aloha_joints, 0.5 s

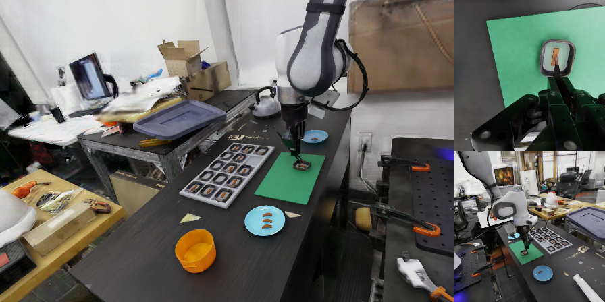R joints -18 16 5 -149 -3 168 -5, 440 -94 58, 5 0 -100, 11 99 1, 10. Camera 225 530 450, 54 -70 -47, -84 -50 -22
[-0.313, 0.274, 0.082, -2.595, -0.058, 2.941, -0.094, 0.12]

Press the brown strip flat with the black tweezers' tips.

[-0.305, 0.219, 0.111, -2.505, -0.052, 2.656, -0.080, 0.00]
